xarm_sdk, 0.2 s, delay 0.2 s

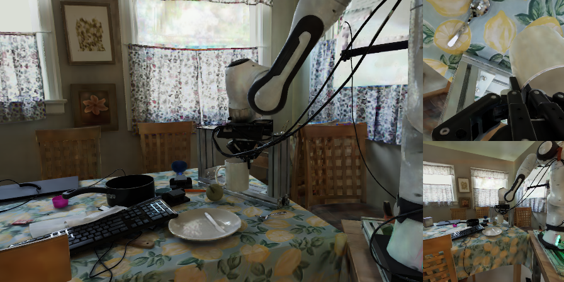R 434 -242 171, -2 -30 -95, 100 -5 -1, 6. Camera 259 703 416, 30 -94 -17, -95 -30 -3
arm.set_servo_cartesian([434.1, -241.8, 171.2, -179.5, 17.6, 87.4])
arm.set_gripper_position(62)

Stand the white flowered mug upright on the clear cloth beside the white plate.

arm.set_servo_cartesian([421.7, -247.4, 111.1, -179.8, 18.3, 85.6])
arm.set_gripper_position(0)
